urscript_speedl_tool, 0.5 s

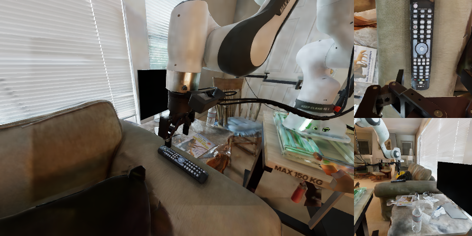R 6 232 329, -5 100 3, -63 -1 -78, 89. Camera 485, 1 41 91, 100 -2 0

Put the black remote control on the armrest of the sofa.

speedl(in_tool([-0.001, 0.000, 0.003, -0.01, 0.01, 0.00]), a=5)
rq_move(0)
